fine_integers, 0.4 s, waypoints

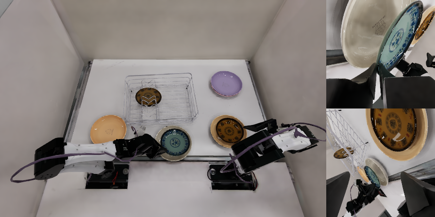R 143 -373 149, 62 38 -69, -62 -30 -72, 87. L 95 29 70, 39 -60 -70, 46 -53 71, 4. Camera -170 26 940, 50 1 -87, 1 -100 0
14286,-37321,14938,-20346,12320,-4672,8652,9479,2883,7027,22295,7782,2383,369

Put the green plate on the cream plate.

14280,-37295,14917,-20342,12309,-4676,8684,10299,3209,6579,22179,8142,2977,0
